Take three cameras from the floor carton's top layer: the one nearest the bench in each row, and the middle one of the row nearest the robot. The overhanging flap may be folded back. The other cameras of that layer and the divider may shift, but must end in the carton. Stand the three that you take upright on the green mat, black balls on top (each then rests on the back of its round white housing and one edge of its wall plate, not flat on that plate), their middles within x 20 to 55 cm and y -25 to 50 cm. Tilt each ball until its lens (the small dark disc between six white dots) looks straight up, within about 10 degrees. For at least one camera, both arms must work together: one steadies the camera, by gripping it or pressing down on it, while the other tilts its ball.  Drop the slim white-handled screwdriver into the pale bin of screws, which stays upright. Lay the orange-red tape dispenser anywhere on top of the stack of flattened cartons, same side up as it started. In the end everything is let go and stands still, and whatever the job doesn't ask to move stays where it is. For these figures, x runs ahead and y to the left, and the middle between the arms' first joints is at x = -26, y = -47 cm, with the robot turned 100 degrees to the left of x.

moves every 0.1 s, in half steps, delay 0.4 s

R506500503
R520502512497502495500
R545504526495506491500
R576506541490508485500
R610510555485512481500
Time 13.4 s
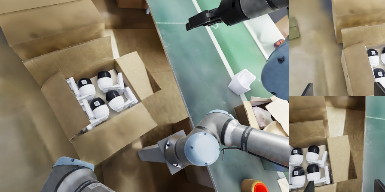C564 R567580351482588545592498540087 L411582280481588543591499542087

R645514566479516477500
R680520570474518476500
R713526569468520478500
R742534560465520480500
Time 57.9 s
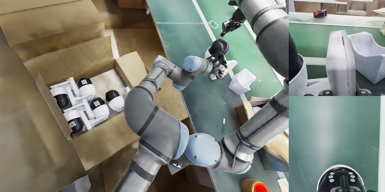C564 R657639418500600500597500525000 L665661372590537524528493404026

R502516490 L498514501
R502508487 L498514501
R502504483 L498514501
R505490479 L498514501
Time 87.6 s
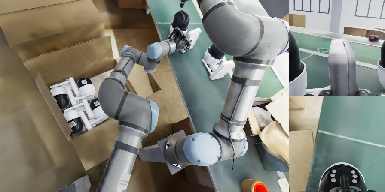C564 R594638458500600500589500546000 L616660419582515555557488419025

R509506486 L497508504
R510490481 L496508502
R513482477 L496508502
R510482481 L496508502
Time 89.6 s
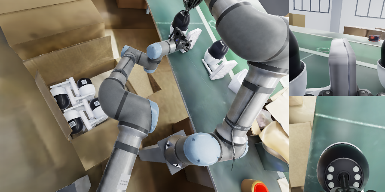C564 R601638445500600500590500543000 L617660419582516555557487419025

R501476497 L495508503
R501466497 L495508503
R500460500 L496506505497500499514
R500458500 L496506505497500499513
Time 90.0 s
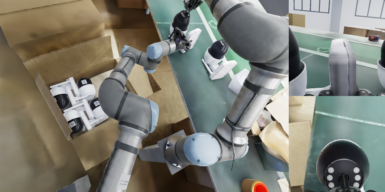C564 R601638444500600500590500543000 L617660419582516555557487419025

R500462500 L486504499497500499513
R500464500 L477502492498498501513
R500470500 L469500485498498501512
R500474500 L471490479
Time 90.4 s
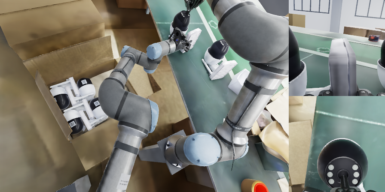C564 R602635444500600500590500543000 L617660419582516555557487419025

R500476500 L471488479
R501478502 L471490479
R501480502 L474490480
R501482502 L475490482
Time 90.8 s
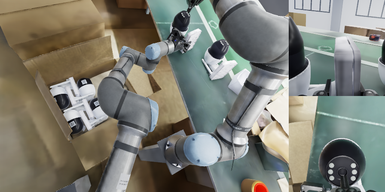C564 R602631444500600500590500543000 L614661418582516555557487419038

R500484500 L478490484
R500486500 L479490486
R500488500 L483492489
R500488500 L485492490
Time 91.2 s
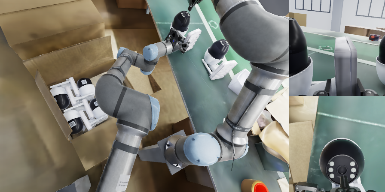C564 R602629444500600500590500543000 L610660415582516555557487419038

R500488500 L486494491
R500488500 L488494490
R500488500 L488494490
R500488500 L489494492
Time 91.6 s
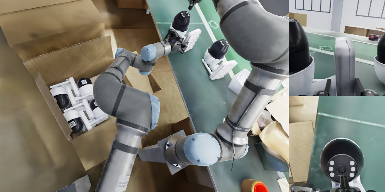C564 R602628444500600500590500543000 L608659414582516555557487419038

R500490500 L489494492
R500490500 L490494494
R500490500 L492494493
R500492500 L493494495
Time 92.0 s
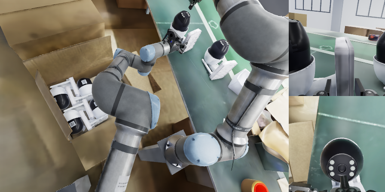C564 R602627444500600500590500543000 L606659413582516555557487419038

R500492500 L493494495
R500492500 L493494495
R500492500 L493494495
R500492500 L493494495
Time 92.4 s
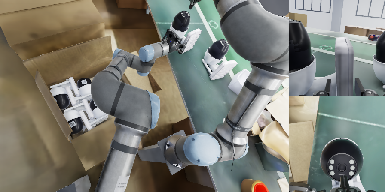C564 R602627444500600500590500543000 L605659412582516555557487419038

R500492500 L493494495
R500494500 L493494495
R500496500 L493496495
R500498500 L495496494
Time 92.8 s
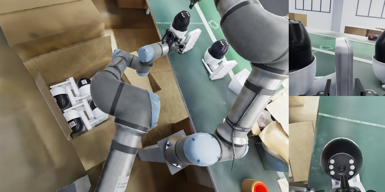C564 R602626444500600500590500543000 L604658412582516555557487419038

L495496496
L498496496
L499496498
L500496500
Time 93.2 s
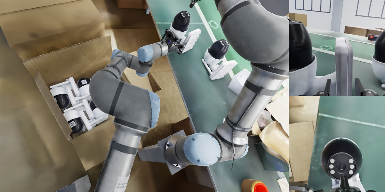C564 R602625444500600500590500543000 L603658411582516555557487419038

hold
hold
hold
hold
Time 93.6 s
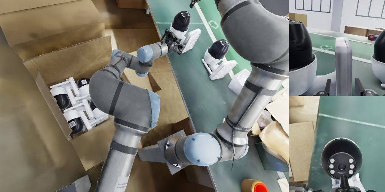C564 R602625444500600500590500543000 L603658411582516555557487419038

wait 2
L487504500488496499500
L457514496462486502500
L426528480437476506500
L416534470431472507500
L431530471445478507500
L453522475463484503500
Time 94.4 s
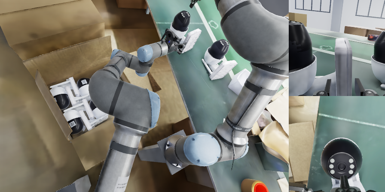C564 R602625444500600500590500543000 L602658411581519556559482421038

L474514484479492502500
L486508491489496501500
L494504497
L496502497
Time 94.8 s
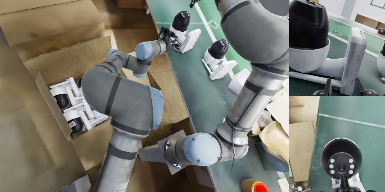C564 R602625444500600500590500543000 L594661408575534557566467432038

hold
hold
hold
hold
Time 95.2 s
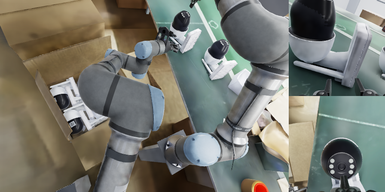C564 R602625444500600500590500543000 L592662407574537556567464435038

L479518507496496502500
L415566520480484508500
L318642528457466516500
L330632524458468515500
L239698506437452522500
L292656496450462517500
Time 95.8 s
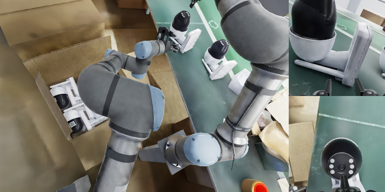C564 R602625444500600500590500543000 L590663407573538557568464436038

L202720454427448525500
L265672452442460519500
L321630456456470514500
L253676395433458519500
